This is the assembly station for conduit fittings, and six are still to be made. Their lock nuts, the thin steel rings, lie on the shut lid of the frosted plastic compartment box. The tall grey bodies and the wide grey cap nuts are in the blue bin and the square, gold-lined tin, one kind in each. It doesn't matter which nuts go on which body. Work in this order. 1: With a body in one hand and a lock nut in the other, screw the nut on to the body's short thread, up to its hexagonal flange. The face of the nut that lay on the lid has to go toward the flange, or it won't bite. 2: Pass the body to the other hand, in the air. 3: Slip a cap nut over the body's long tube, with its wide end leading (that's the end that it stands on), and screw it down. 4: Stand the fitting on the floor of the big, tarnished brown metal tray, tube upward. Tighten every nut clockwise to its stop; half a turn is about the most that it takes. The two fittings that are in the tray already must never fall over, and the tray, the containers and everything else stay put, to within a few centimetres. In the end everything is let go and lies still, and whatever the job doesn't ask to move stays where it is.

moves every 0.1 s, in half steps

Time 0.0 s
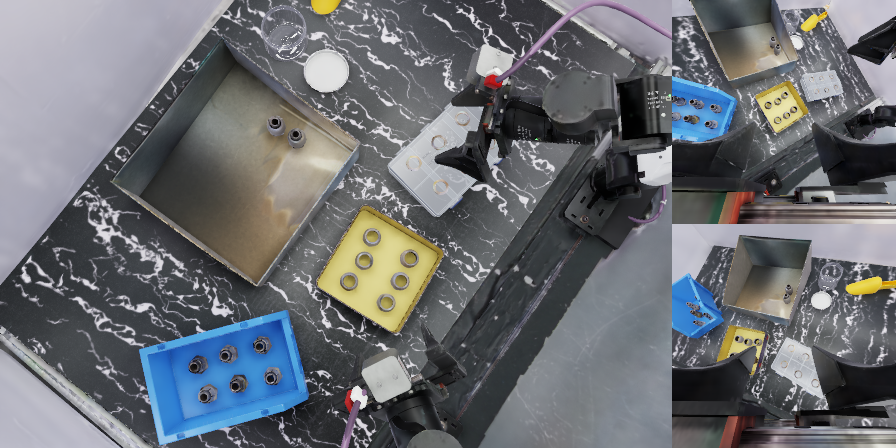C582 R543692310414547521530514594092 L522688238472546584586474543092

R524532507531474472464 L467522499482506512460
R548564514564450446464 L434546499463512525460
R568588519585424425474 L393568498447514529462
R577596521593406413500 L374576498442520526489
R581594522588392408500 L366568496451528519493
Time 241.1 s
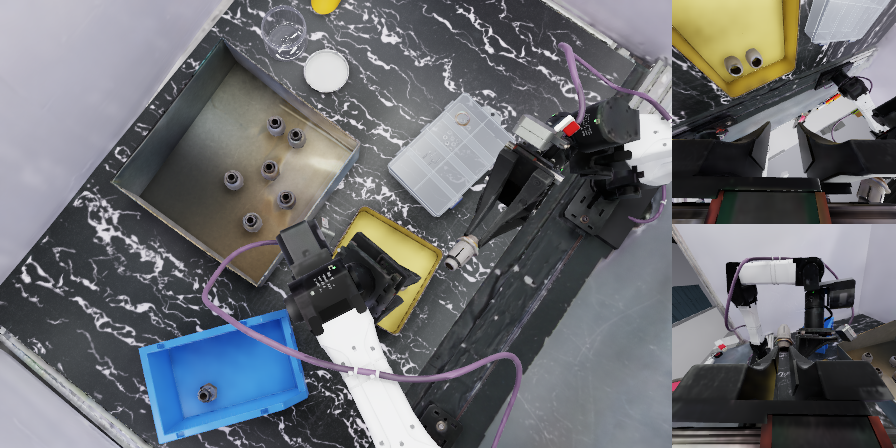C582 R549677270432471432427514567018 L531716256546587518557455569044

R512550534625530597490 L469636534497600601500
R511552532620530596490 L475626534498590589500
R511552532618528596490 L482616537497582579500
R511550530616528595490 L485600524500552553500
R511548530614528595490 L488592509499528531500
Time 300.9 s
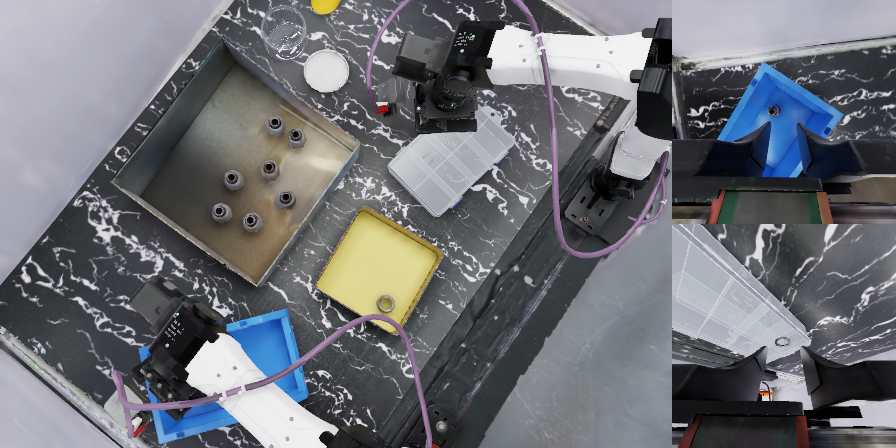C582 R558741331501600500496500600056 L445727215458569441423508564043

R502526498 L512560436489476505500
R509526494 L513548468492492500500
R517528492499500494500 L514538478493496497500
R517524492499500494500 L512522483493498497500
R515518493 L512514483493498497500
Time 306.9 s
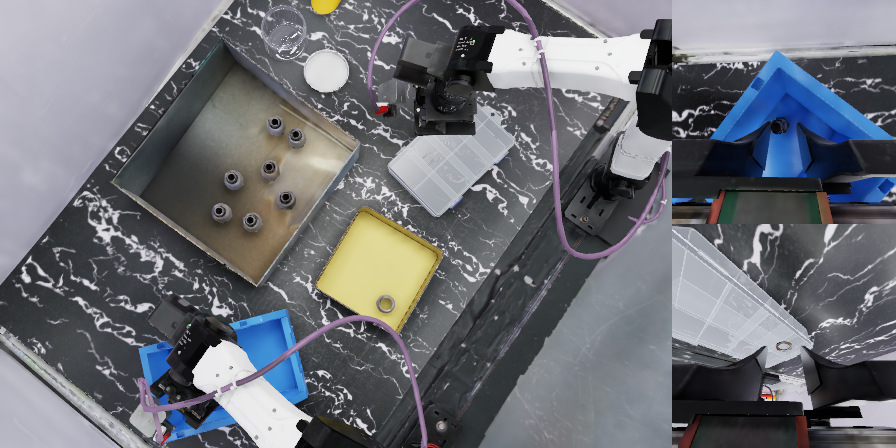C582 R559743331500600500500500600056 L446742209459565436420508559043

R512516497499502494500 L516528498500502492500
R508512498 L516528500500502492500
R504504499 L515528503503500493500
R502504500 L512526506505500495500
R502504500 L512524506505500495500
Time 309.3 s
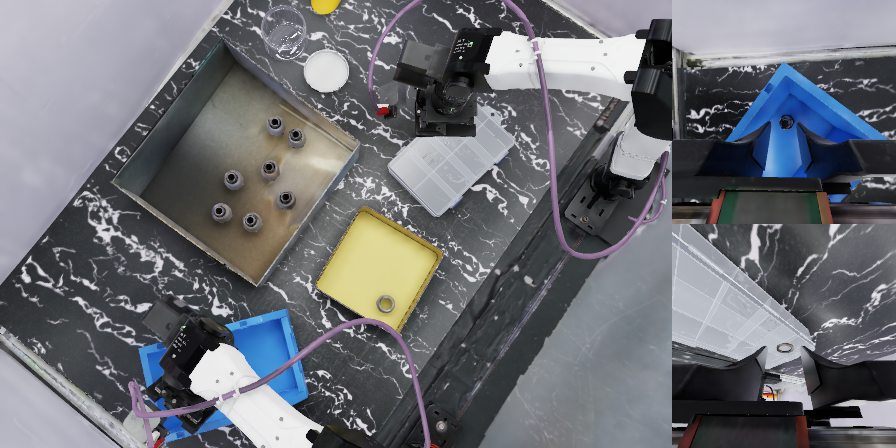C582 R560744330501600500501500600056 L447735209461567436421511560043

R504504499 L500496502
R504504499 L500504500
R504504499 L500508500
R504504499 L500506500
R504504499 L500506500
R504504499 L500506500
R504504499 L500506500
R504504499 L500506500
R504504499 L500506500
R504504499 L500506500
R504504499 L500506500
R504504499 L500506500
R504504499 L500506498
R504504499 L500506498
R504504499 L500506500
R504504499 L500506500
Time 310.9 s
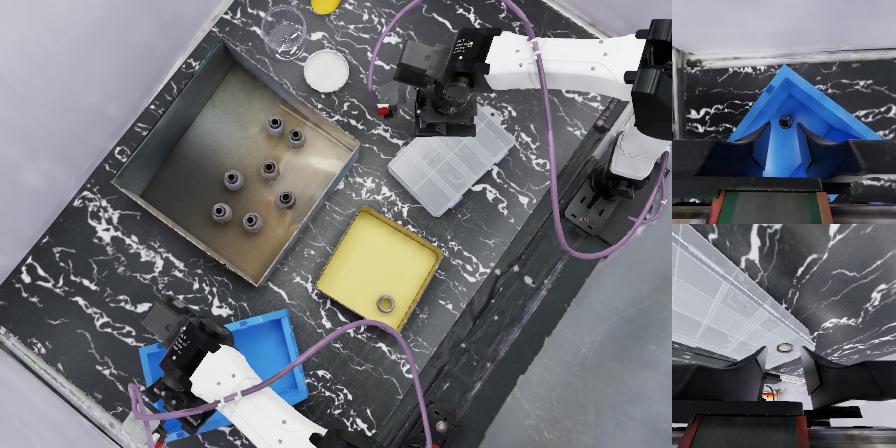C582 R560744330501600500501500600056 L447734209461567437420509560043

R504504499 L502506500
R504504499 L502506498
R504504499 L502506498
R504504499 L502504498
R502504500 L502504500
R504504499
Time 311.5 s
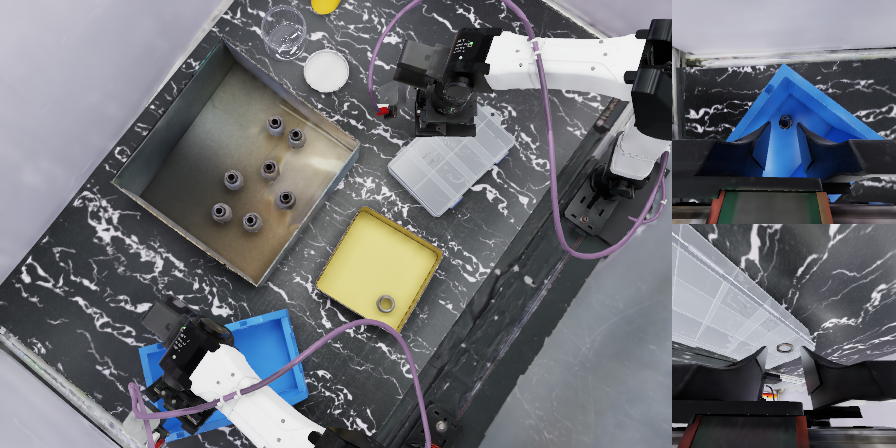C582 R560744330501600500501500600056 L447735209461567437420510560043

R504504499
R504504499
R504504499
R504504499500498498486 L497504505500504502500
R504504499500498498486 L494510510503508503500
R504504499498498498481 L494516510503506503500
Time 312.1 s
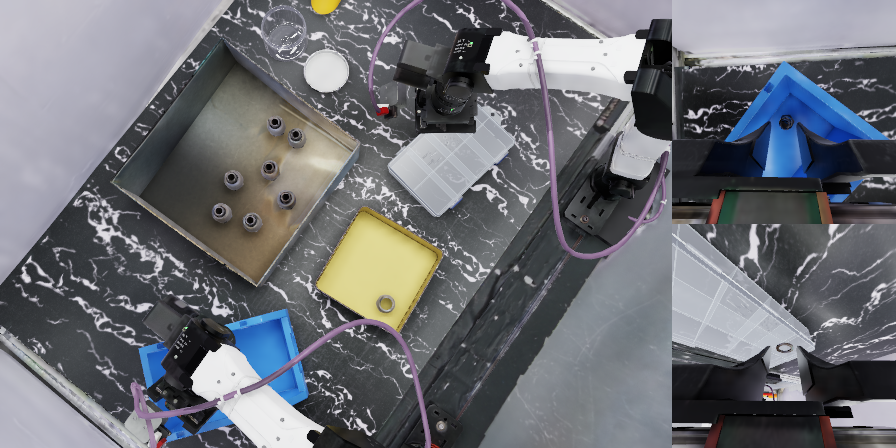C582 R560744331502600500501500600043 L447737209461567437421510560043

R502504500498498500491 L492514508503504503500
R502504500498498500487 L490518510503504505500
R502504500498498500492 L492528510503504503500
R502504498498498500487 L495538505
R500504498498498500491 L495540505
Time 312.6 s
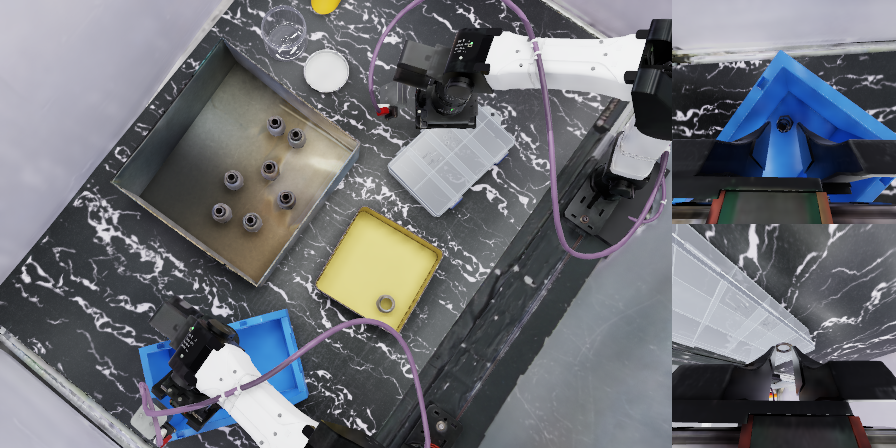C582 R560744331502600500501499600028 L447742209460567438421509561043

R500504498498498500473 L499534504500502500500
R500504498498498500474 L500526502500502498500
R500504498498500500474 L499514504
L499506504
L497500505
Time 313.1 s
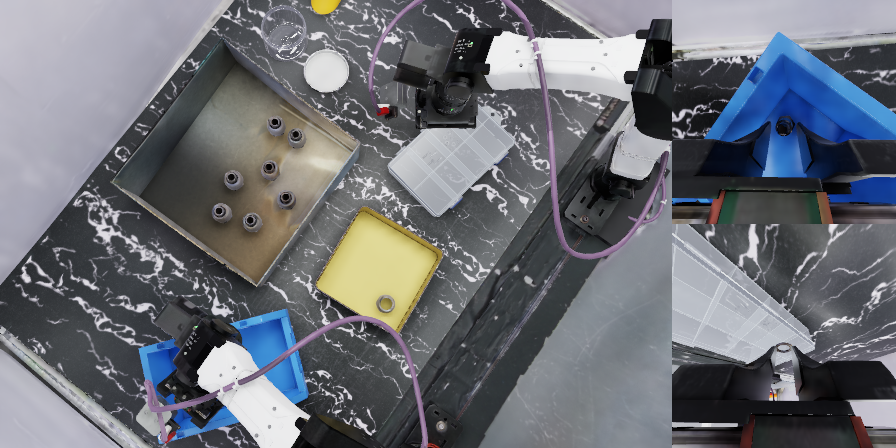C582 R560744331502600500501499600027 L447746209460567437421510561043

L497500505
L499500504
L499500504
hold
hold
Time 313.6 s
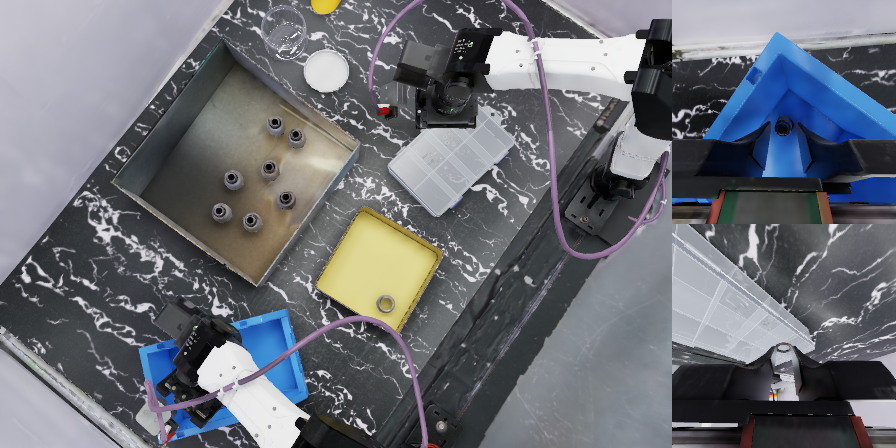C582 R560744331502600500501499600027 L447746209460567437421510561043

L500500502500502500460
L500500502500502500460
L500500502500502500469
L500500502500500500472
L500500502500500500472
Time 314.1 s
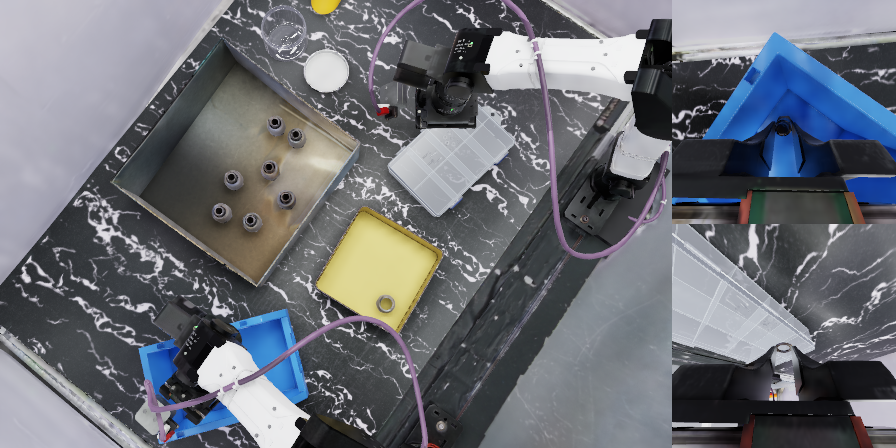C582 R560744331502600500501499600027 L447746209459567438422510562028

L500500502500500500472
R509488496497498495490 L507484496497500497490
R519472492494498491490 L514470491496500493490
R514446499499494494490 L521448495499502488490
R506420507502490498490 L525426500502504483490
R467404489520450514490 L554414531525516466490
R435400468535410529490 L585410558546528449490
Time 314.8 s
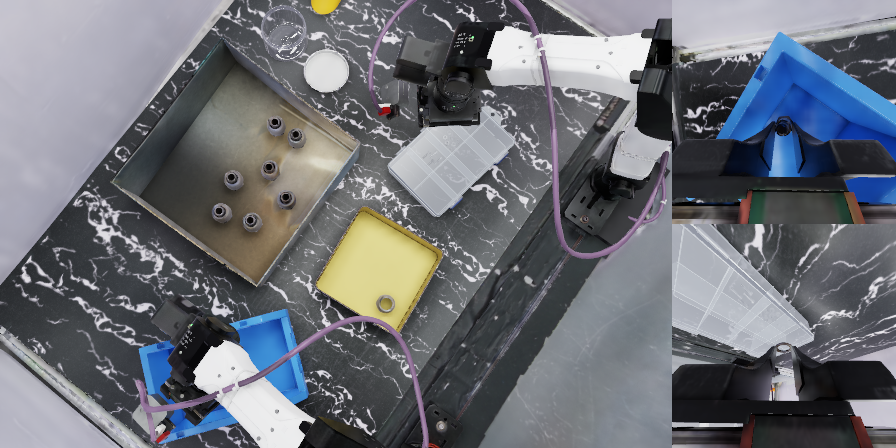C582 R560739330504600501493499600027 L452742211466573441426517565028

R423400425550372538490 L624406576562540432490
R413398399557352544490 L644406590573550426490
R419402387562350547490 L657410593581556422490
R416404386567354550490 L667410595585562421490
R419400379570362556490 L671406594591564424490
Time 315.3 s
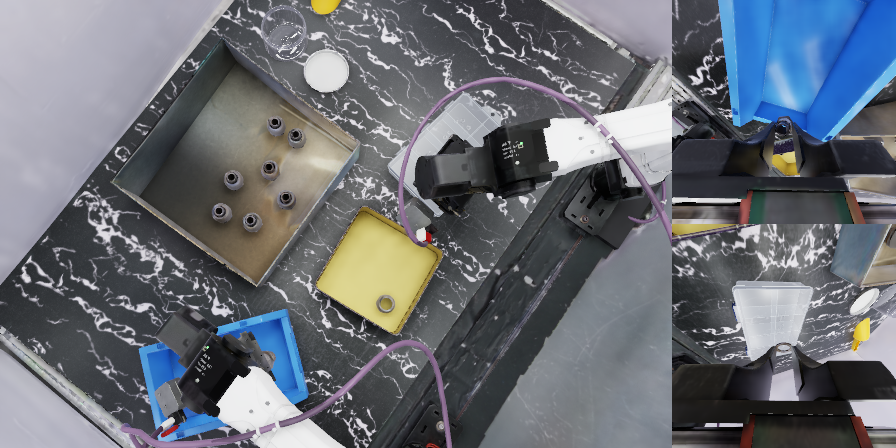C582 R549728304472594517421467552027 L475729226492598484454510588028

R419394371570370562490 L671400594594564425490
R426384365569382568490 L670394590598562428490
R433376361568390573490 L673394585598562428490
R443370359566404575490 L670394578597556429490
R453364357563414576490 L664392571597550429490
